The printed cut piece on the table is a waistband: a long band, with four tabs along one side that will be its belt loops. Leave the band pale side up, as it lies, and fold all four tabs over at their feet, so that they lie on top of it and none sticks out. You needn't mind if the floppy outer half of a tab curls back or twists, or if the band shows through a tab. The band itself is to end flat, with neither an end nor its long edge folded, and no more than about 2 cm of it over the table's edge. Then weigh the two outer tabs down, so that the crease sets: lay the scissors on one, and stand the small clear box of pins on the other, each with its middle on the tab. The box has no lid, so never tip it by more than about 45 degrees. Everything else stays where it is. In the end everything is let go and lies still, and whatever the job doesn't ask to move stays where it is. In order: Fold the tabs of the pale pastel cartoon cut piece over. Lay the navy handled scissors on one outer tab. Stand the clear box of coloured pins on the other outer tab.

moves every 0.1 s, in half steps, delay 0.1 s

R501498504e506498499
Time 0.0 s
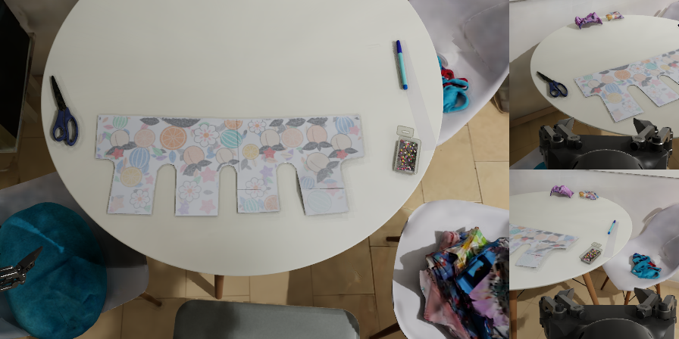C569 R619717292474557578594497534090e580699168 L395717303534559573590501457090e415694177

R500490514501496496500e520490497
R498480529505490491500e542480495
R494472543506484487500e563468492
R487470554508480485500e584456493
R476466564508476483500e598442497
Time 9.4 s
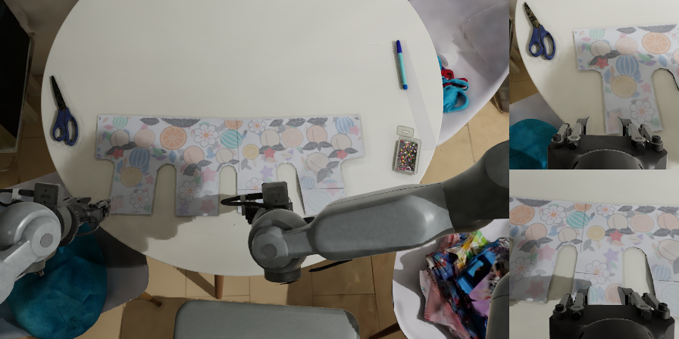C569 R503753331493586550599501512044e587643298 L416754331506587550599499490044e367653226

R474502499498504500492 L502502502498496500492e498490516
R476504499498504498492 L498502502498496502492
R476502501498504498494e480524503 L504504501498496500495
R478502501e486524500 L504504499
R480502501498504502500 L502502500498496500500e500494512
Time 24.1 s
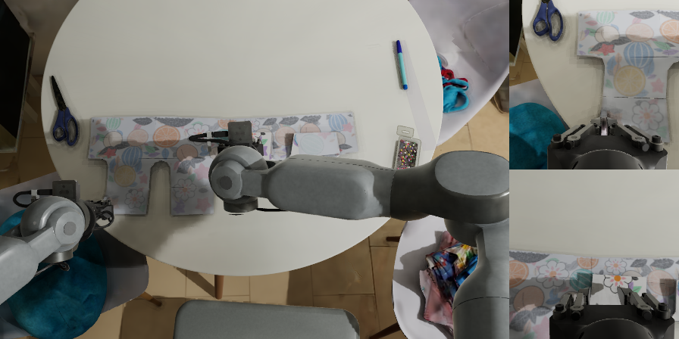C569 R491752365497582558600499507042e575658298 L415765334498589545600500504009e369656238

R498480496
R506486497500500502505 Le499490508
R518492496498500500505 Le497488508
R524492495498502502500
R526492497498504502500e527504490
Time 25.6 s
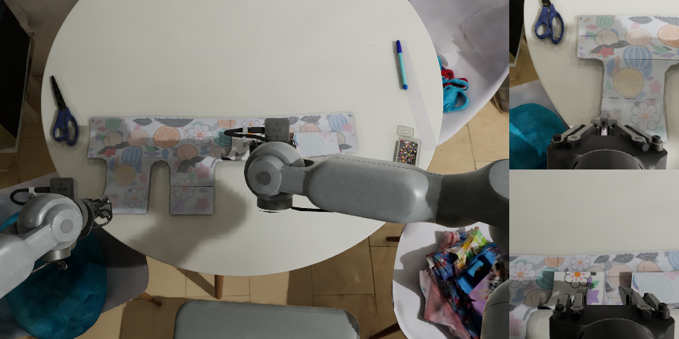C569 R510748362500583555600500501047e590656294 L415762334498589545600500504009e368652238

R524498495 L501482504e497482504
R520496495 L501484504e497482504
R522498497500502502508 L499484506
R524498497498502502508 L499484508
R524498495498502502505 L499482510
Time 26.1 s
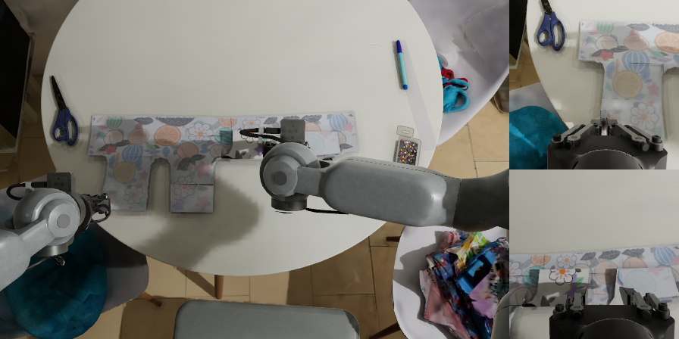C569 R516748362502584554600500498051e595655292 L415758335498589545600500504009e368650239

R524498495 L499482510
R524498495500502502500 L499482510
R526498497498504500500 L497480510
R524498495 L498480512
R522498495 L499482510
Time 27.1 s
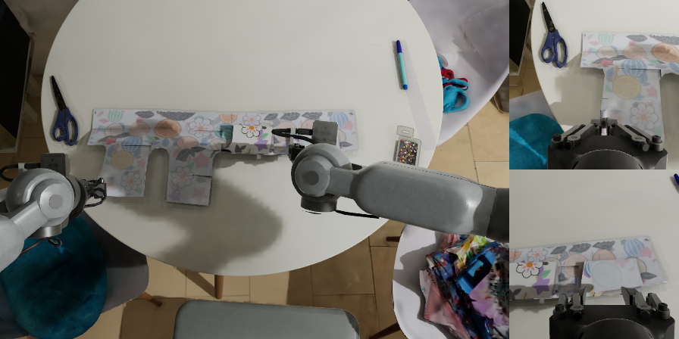C569 R531749360504585552600500492054e605654286 L415750340498589545600500504009e368649240

R526498497 L499484520e500490512
R524498495498502502500 L496486519
R522498495 L498488514
R522498495500502502508 L500490516
R522498495500504502508 L499492520
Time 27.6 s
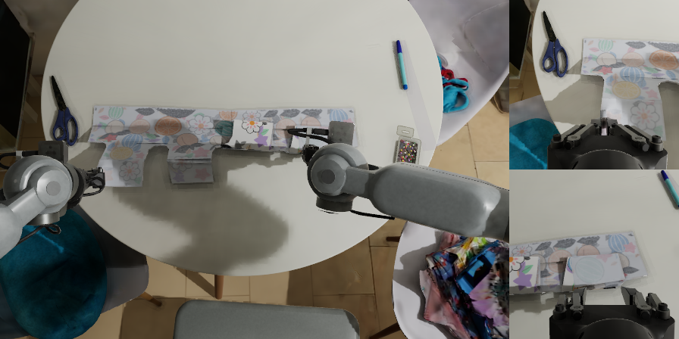C569 R538749359506586551599500490055e610652284 L415746344498589545600500504009e368649243

R524500495498502500506 L499494522
R523500493498502500500 L499494520
R524500495 L499492520e502494514
R524500495498502502500 L497492521e502492516
R526500495 L497494523
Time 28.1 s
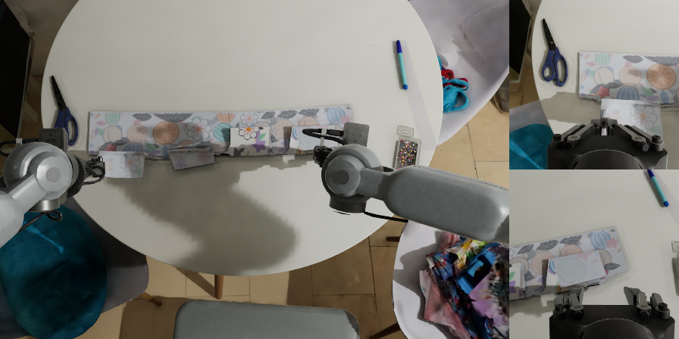C569 R545750357507586550599499487062e614651281 L415745349498589545600500504009e369650246

R522498495500502502500 L500496518
R522498495500502502500 L500502516
R522498495498502502500 L498506518
R524500495 L498508518
R524498497498502502500 L498508518e504492518
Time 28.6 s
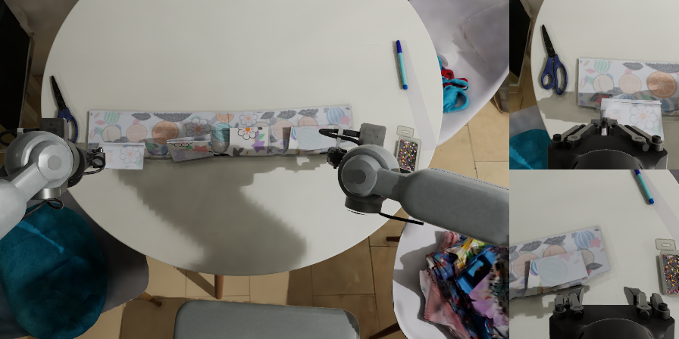C569 R552750356508587549599500484062e618649277 L414745354498589545600500504009e370651249

R526500495 L498508518e503488520
R524498497500502500500 L496508519
R524500495500504500500e511486491 L498508516
R520498495 L498508516
R522498495498502502508 L500512514
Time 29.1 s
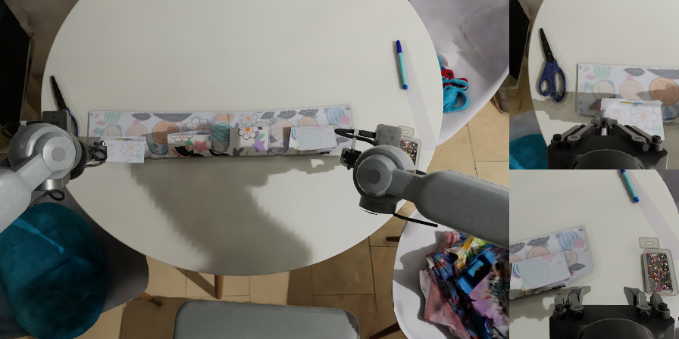C569 R560751355510587548598499481062e621648274 L414747358498589546600500504009e372650253

R524498497498502502508 L499516510e504494516
R524498497498502502505 L499518510e504490516
R524500497 L498516512
R526500497500502500500 L499518510
R528500496500504500500 L497518510
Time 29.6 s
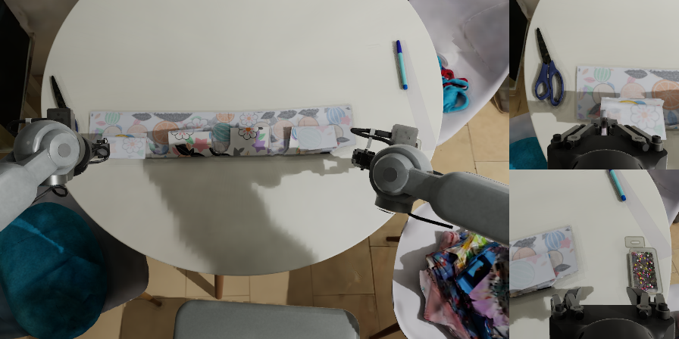C569 R567751354511588547598499479069e625646271 L414750361498589545600500504009e373650257

R524498495 L497518510
R522498495498502502500 L499518508e506492515
R518498496 L499516506e504488516
R516498500 L499512504
R516500500500502502500 L498510502
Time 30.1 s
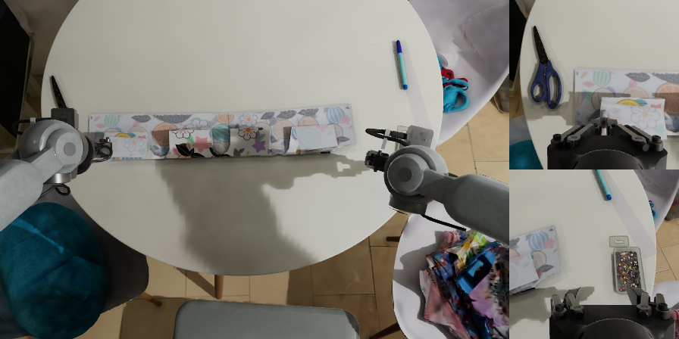C569 R573751353512588545597499476069e628645267 L414754364498589545600500504009e375650260

R516500500 L500510502
R514500498 L500510502
R512500498498502500500 L500510500
R510498499 L500510500e501486510
R508496501 L500510500e502484512
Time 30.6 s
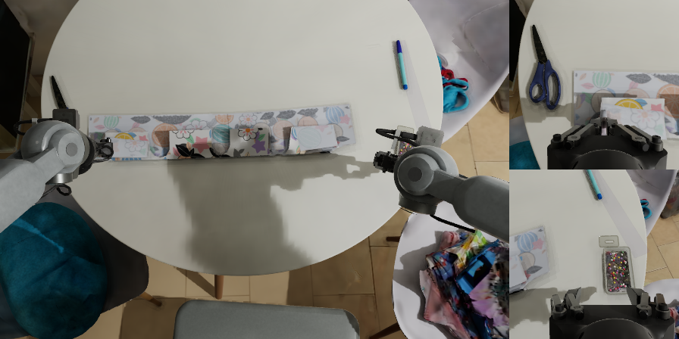C569 R578751352513589544597499474069e629644265 L414756364498589545600500505009e375651261

R506498501 L498506502
R504498501 L498504502
R506498501 L500504502
R506498501500502502500 L500506502
R506498501 L500506502
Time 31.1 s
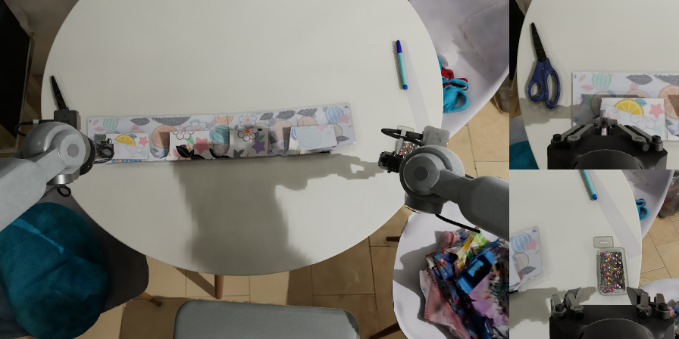C569 R580751352513589544596499474069e630644264 L414758364498589545600500504009e376649263

R506498501 L500508500e501488510
R506498501 L500508500e501486510
R506498501 L500504502
R506498501 L500504502
R506498501 L500506502
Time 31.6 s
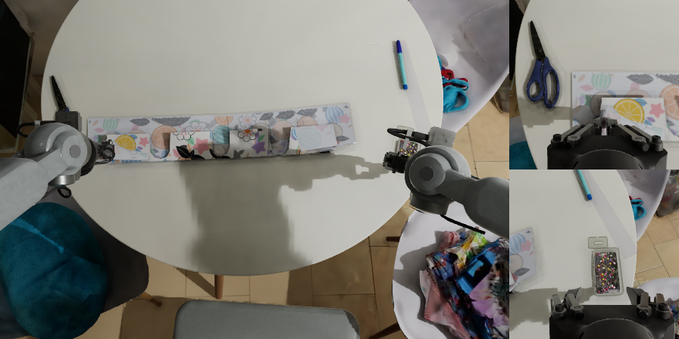C569 R583752351513589544596499473069e631643262 L414759365498589545600500504009e376648265

R502498502500502500500 L500504502
hold
R494498503
R494498503
R494498503
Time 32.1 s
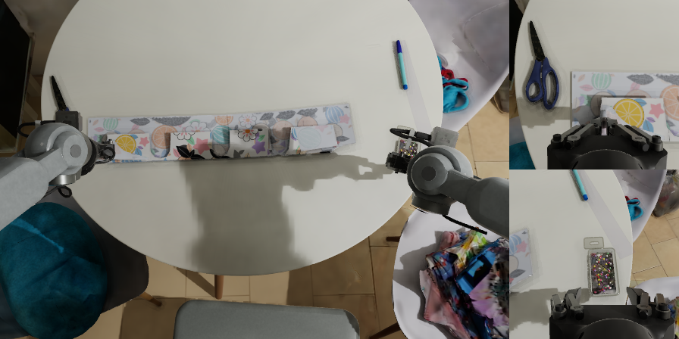C569 R584752351514589544596499472069e631643262 L414759365498589545600500504009e376648265

R494498503
R496500502
R498500500
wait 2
L500502500502500500517
L500502500502500500517
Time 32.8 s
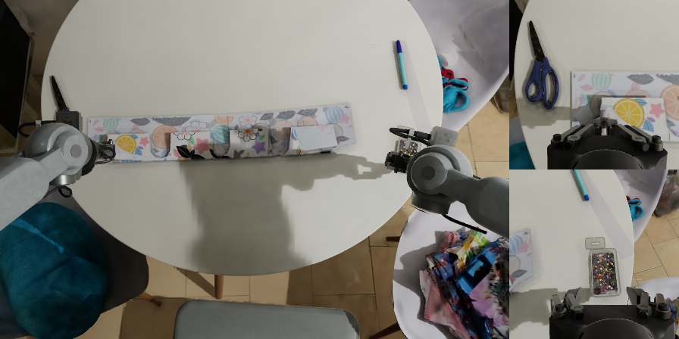C569 R584752352514589544596499472069e631643262 L414760365498589546600500504010e376648265

L502500498500500500514
hold
hold
hold
hold
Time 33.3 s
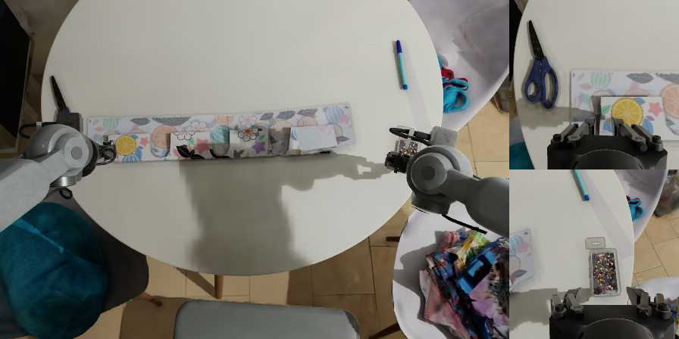C569 R583751352514589544596499472069e631643262 L414760365498589546600500504025e376648265

L491462505
L483426510
L479442521502494500511
L483482522502492500511
L480504517500492500508
L476502517500490500500
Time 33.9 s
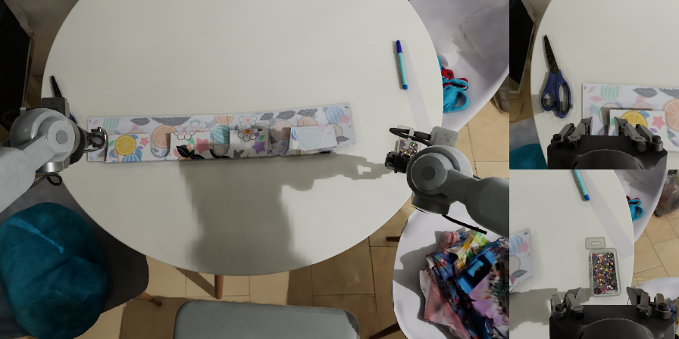C569 R584751352514589544596499472069e631643262 L410751368496589546600500508035e375645263

L474500519500490500500
L476500519500492500500e506490517
L476500519500490500500e506488517
L484500514
L483502512500496500510
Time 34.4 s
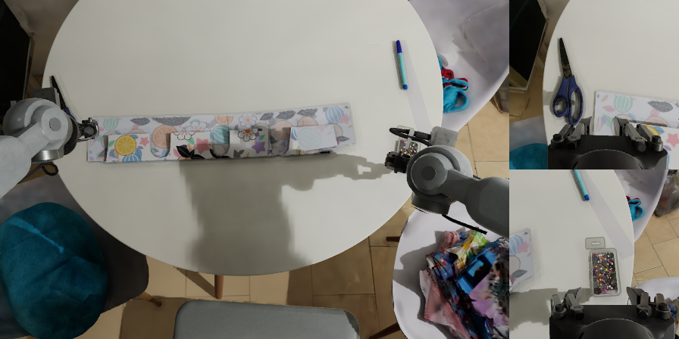C569 R584751352514589544596499472069e631643262 L404751372493589545599500516037e376644266

L480504515500494500510
L476504517500492500506
L476504519500492500500
L476504519500492500500e508492517
L476506517500492500500e511490519
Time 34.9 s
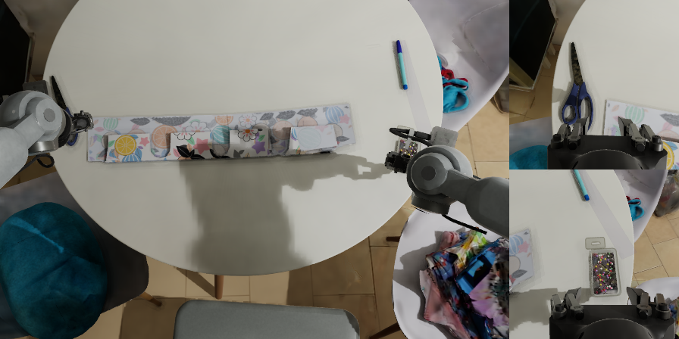C569 R584751352514589544596499472069e631643262 L398751376490589545598500522046e378645269

L474504517500492502500
L480504515500494500500
L484502514500494500510
L483502512500494500510
L485502512500494500506
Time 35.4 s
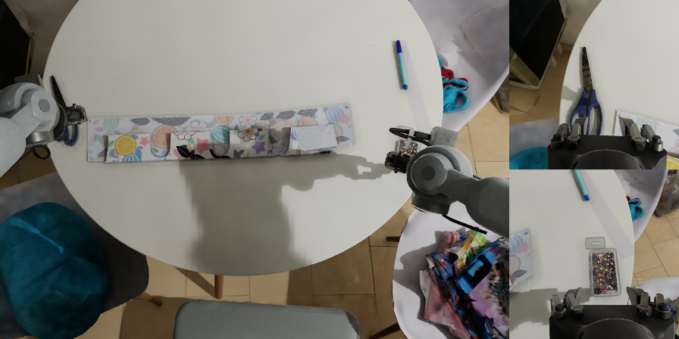C569 R584751352514589544596499472069e631643262 L393752380487589544596500528052e380644272

L485504510
L487504508500496500500e508490513
L489504507e508488513
L489502509500498502500
L489502507500496500500
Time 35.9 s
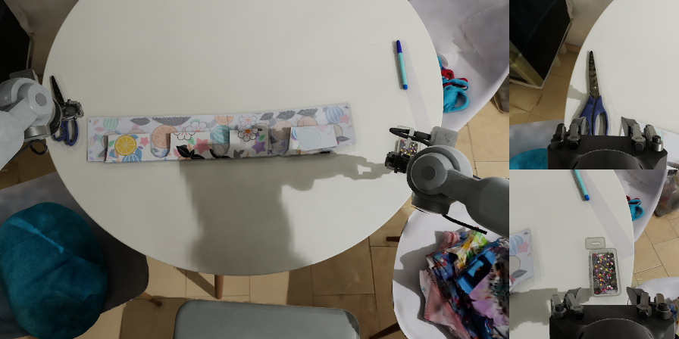C569 R584751352514589544596499472069e631643262 L390753382486589544595500532055e381643274

L491502507
L493502507500496500500
L495502505
L495504505
L493504505500498500500e507490511
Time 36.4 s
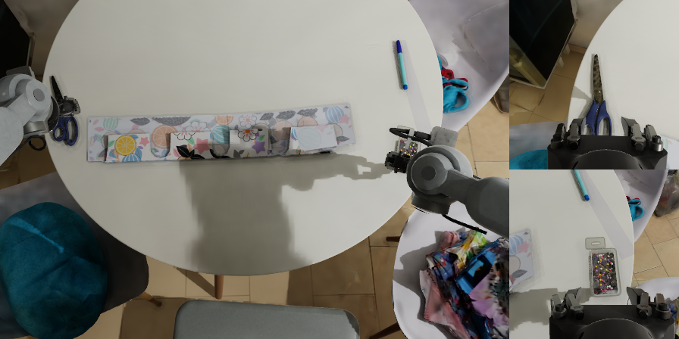C569 R584751352514589544596499472069e631643262 L387753384484589543594500534055e382643276

L493504505e508488513
L491500507500498502500
L491500507
L493502507500496500500
L493502507
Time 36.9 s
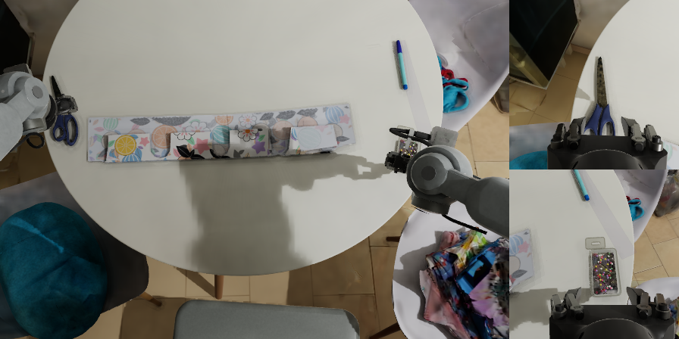C569 R584751352514589544596499472069e631643262 L386753385483589543593500536055e383642278

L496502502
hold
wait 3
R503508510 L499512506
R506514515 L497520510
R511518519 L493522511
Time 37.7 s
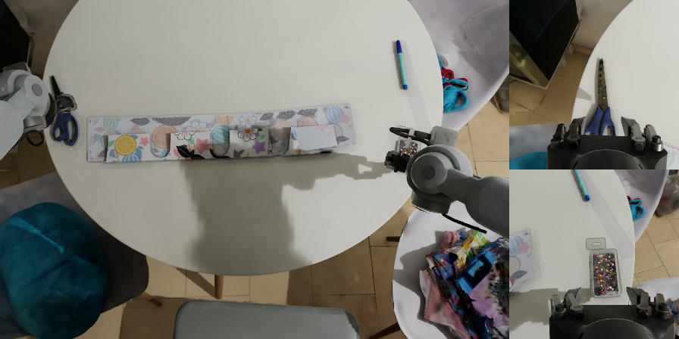C569 R584752353513589544596499472069e631644262 L385755386484589543593499537055e385643279

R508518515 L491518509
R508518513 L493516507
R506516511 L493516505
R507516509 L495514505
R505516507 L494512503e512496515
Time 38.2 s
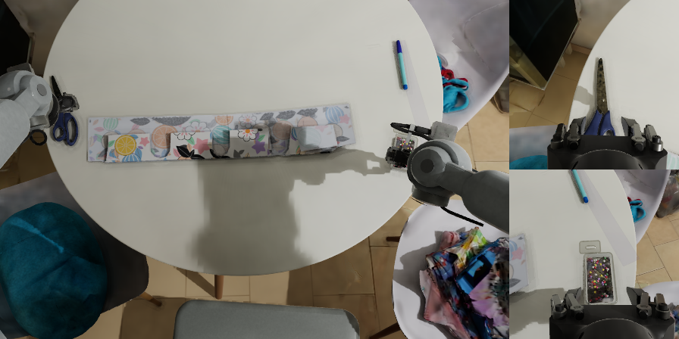C569 R585756357513589544596500472069e629645264 L384759389483589543593499537055e388645282

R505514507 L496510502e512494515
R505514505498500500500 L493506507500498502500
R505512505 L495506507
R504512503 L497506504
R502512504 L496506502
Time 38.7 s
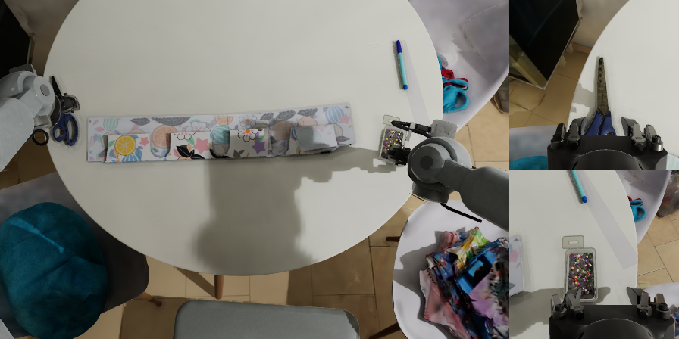C569 R586758358513589544596500472069e628646266 L384761389483589542593500538055e390645284

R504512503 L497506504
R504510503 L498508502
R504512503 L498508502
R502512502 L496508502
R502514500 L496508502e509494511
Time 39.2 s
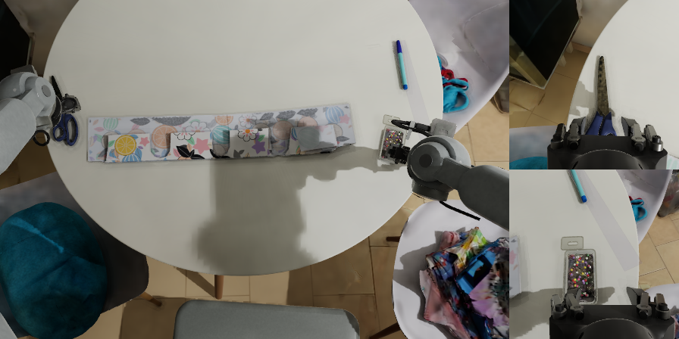C569 R587760360513589544596500472069e628647266 L384763390483589542593500538055e391646285

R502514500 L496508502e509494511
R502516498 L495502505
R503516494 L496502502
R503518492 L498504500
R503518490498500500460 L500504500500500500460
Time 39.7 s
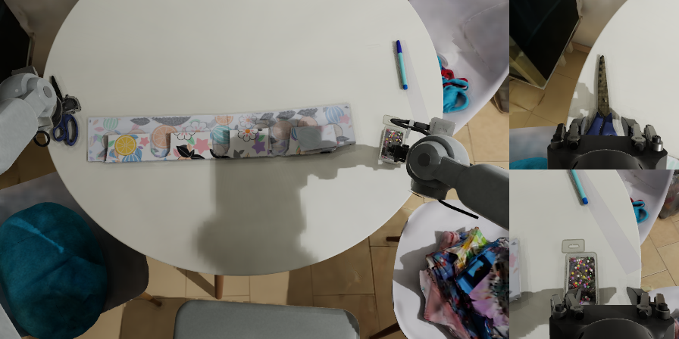C569 R587760361513588545596500472069e627647267 L383764390483589542592500538055e393646287

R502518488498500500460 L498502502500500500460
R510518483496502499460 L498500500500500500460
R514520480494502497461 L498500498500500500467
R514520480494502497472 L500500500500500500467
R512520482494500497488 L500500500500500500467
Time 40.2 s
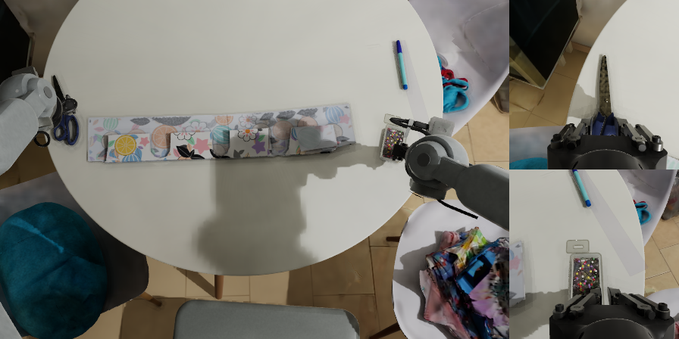C569 R586761362512588545596501472006e627647267 L383765390483589542592499538034e393646287

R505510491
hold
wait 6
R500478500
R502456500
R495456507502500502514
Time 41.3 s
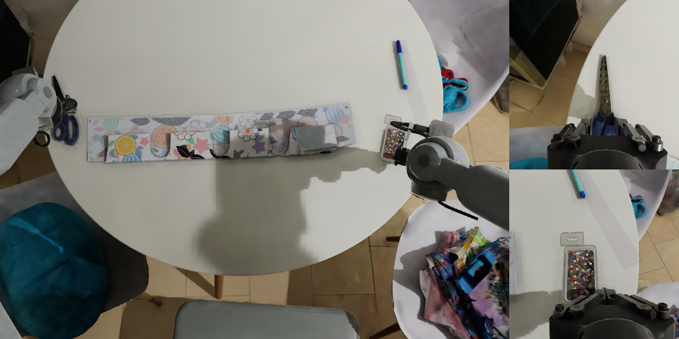C569 R587761359513589543596499472000e627647267 L383765390483589542592500538034e393646287

R490466513502500502513
R483484512502500500527
R480490515502498500519
R477496513500498502528
R482496516500500502519
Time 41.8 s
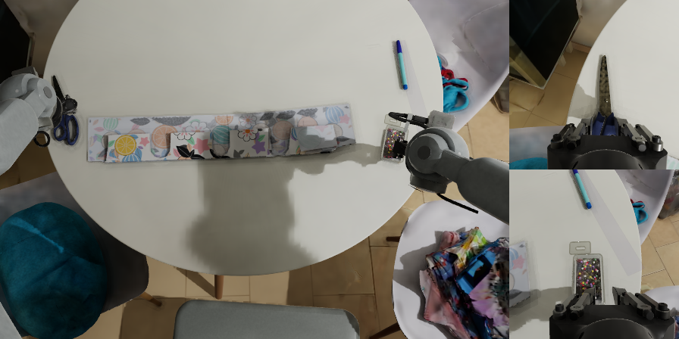C569 R585756362513589543596499472031e627645268 L383765390483589542592500538034e393646287

R482496518502498500528
R480496517502498500520
R484506516502498500522
R488514516500500502513
R491522511500500502507
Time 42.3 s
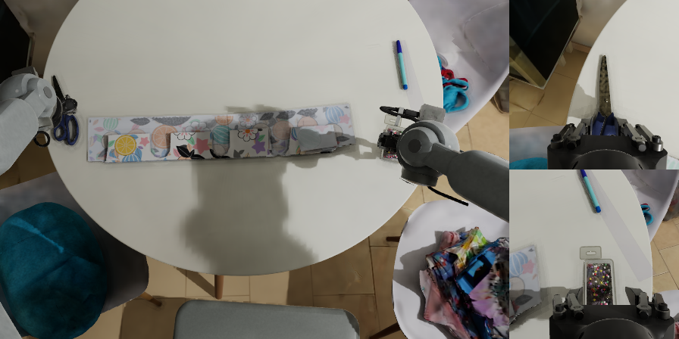C569 R581756365513589544596500473069e624646271 L383765390483589542592500538034e393646287

R495522507
R499518504
R501516504
R500510502
R498510500
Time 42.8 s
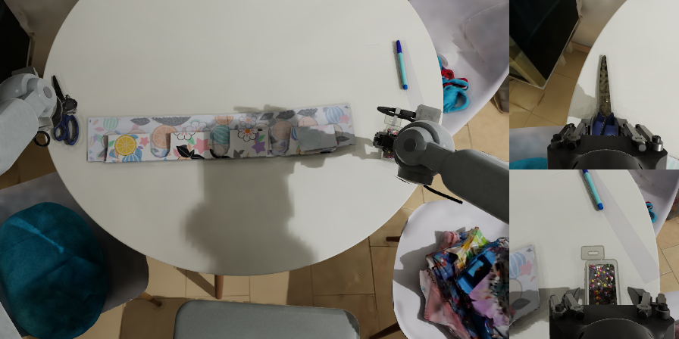C569 R581760367512589544596500473073e622648273 L383765390483589542592500538034e393646287

R498512502
R498514502
R498510500
R498506500
R498506500
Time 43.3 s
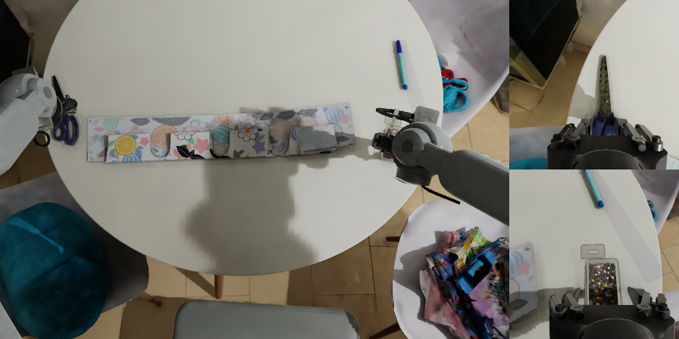C569 R581762367512589544596500473073e622649273 L383765390483589542592500538034e393646287

R500506500500500500460
R500504498500500500460
R498502498500500500460
R498502498500500500460
R498502498500498500460
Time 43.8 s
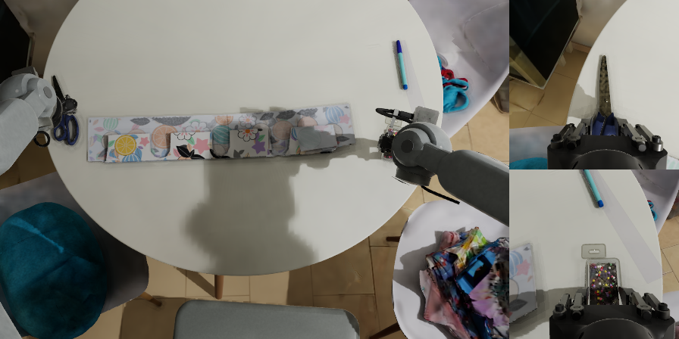C569 R581762368513589544596500473046e621649273 L383765390483589542592500538034e393646287

R498502498500498500460
hold
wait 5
R500472500 L500468500
R500442500 L500438500
R483426510502498500490 L525432489502506500490
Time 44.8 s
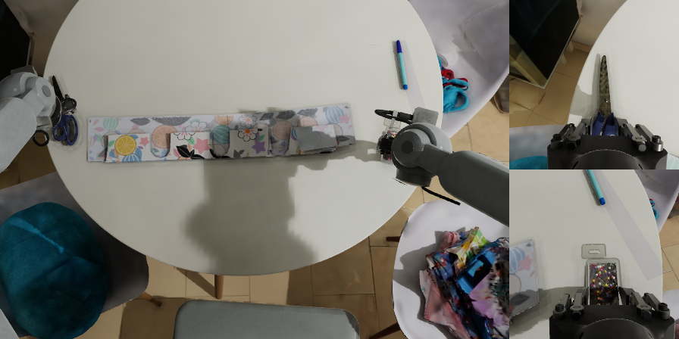C569 R580761366512589543597500474046e622649273 L383761390483589542592500538034e391644286

R460428515504494499490 L553446473500512500490
R455456512504492501490 L557474472500512498490
R463478511502494502490 L542490484500508498490
R473490510502496500490 L526498484500506500490
R469488510502494500490 L523496487502506502490
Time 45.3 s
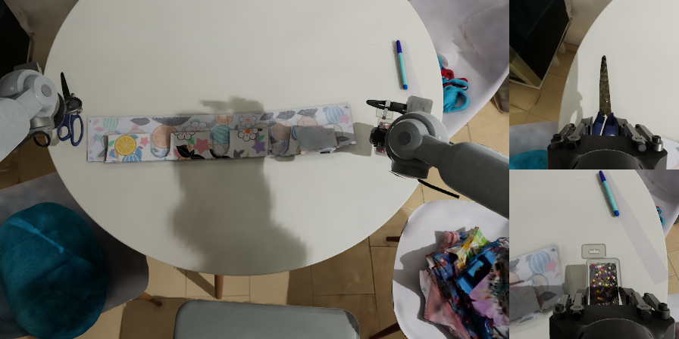C569 R573751366510589544598500478046e622645274 L392753385486589543595499531034e385637280

R469490510502494500490 L522498485500506502490
R471490510502494500490 L526498484500506500490
R471490510 L524496487
R471490510502496500490 L521498487500504500490
R469490508502494500490 L524498487500506500490
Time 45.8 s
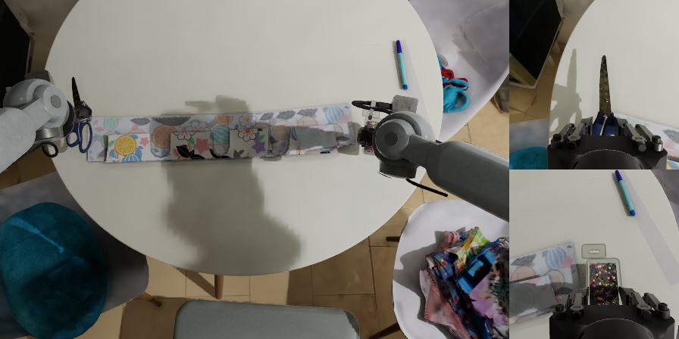C569 R566751367508589545599500483046e620645277 L399753380488589544596500527034e383636278

R471490508502494500490 L523496487500506500490
R471492508502494500490 L524496485500506500490
R471492510 L523496487502506502490
R471492508502494500490 L524498487502506502490
R471492508 L524498485500506500490
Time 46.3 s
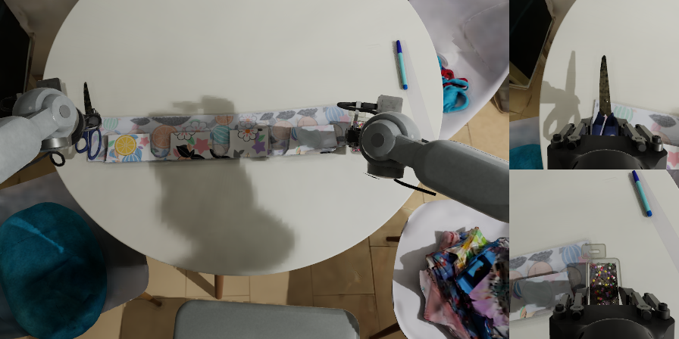C569 R558751367506589545599500488046e617646279 L405753377490589544598500522034e382636276

R473494508500496500490e486490516 L523496487500506500490
R471494508500494500490e484490516 L521496487
R473490512502494500490 L524498487500506500490
R473490512502496500490 L526498486500506500490
R473492510502496500490 L522498485502506500490
